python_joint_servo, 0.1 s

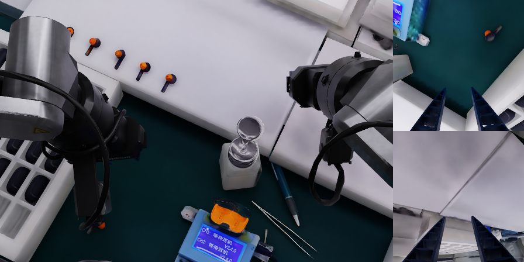R joints -83 -41 89 -76 112 -38 -53, 542 -30 114, 44 29 -85, -52 86 3, 44. L joints -54 70 -71 -119 -111 -58 -2, 305 184 71, 5 -21 -98, -47 86 -21, 41. Camera 146 -20 861, 29 14 -95, 43 -90 0
right.servo_j([-1.441, -0.719, 1.549, -1.325, 1.955, -0.669, -0.926])
right.gripper.move(0.044)
left.servo_j([-0.945, 1.224, -1.239, -2.070, -1.937, -1.009, -0.030])
left.gripper.move(0.041)

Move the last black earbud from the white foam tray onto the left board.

right.gripper.move(0.045)
left.servo_j([-0.903, 1.229, -1.370, -2.307, -2.250, -1.115, 0.012])
left.gripper.move(0.038)
